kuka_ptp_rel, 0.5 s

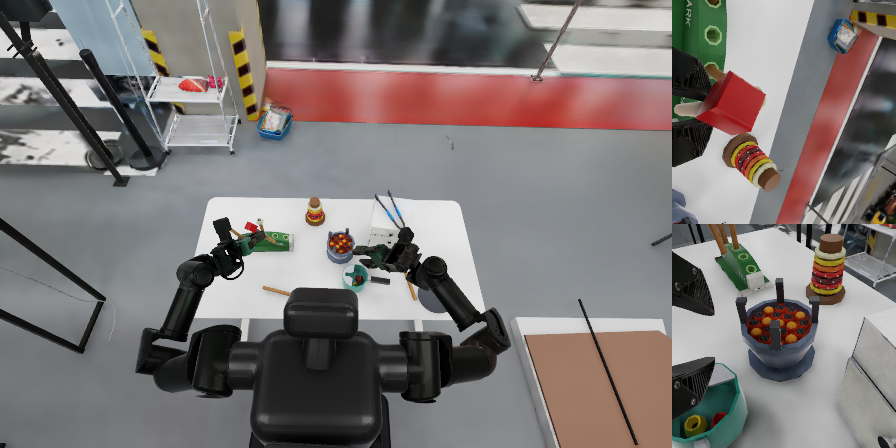R joints -24 -52 30 -107 -144 27 -49, 471 -122 150, 38 58 -72, -36 -62 -69, 41. L joints -8 43 -1 -111 87 44 26, 554 254 174, 78 -30 -55, -4 -90 44, 15. Camera -169 -22 1339, 55 -1 -83, 1 -100 2

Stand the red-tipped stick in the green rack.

R: PTP_REL {A1 -3.31, A2 -5.75, A3 1.59, A4 3.55, A5 6.57, A6 11.97, A7 2.17}
R: GRIP(42.1)
L: PTP_REL {A1 -15.26, A2 4.12, A3 -5.47, A4 10.27, A5 2.32, A6 10.60, A7 6.28}
L: GRIP(0.0)
